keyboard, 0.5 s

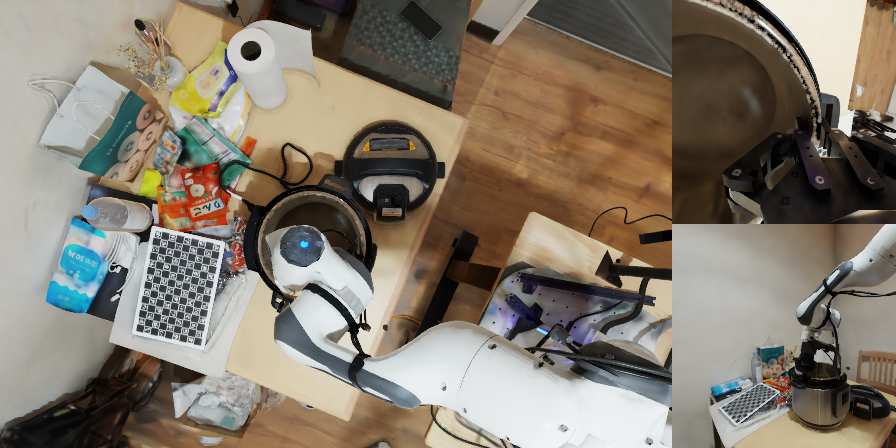R -90 1001 -117, -13 94 -32, -35 -35 -87, 21. Camera 1238, 0 100 4, 100 0 0

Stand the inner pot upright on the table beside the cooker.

> a1 r26 s2 i7 l3 x20
